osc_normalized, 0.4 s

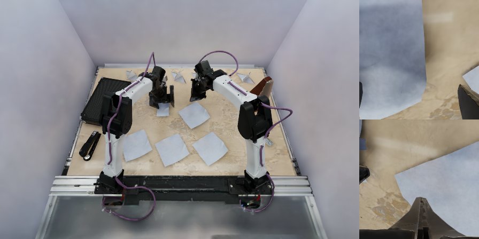R 435 -44 93, 34 36 -87, 8 -93 -36, 0. L 428 101 38, 22 -25 -94, -2 -97 25, 87. Camera -106 21 856, 48 0 -88, 0 -100 0

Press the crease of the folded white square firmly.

[0.000, 0.000, 0.000, 0.000, 0.000, 0.000, 1.00, -0.016, 0.008, -0.065, 0.000, 0.000, 0.000, -1.00]
